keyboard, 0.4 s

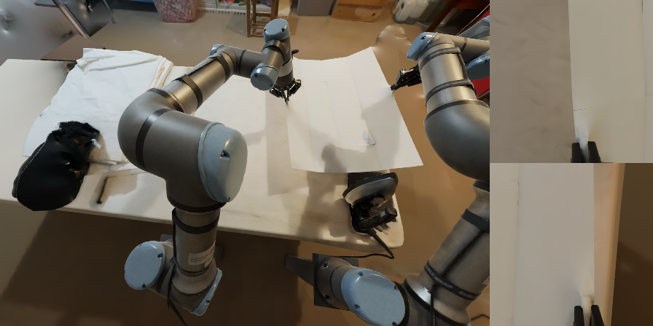R 648 620 652, -25 94 21, 97 26 -2, 9. L 159 615 603, 27 96 9, 96 -26 -3, 9. Camera 769, -4 91 42, 100 5 0

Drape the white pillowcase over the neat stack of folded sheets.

R> d2 f51 x9 L> a8 f52 w1 x9
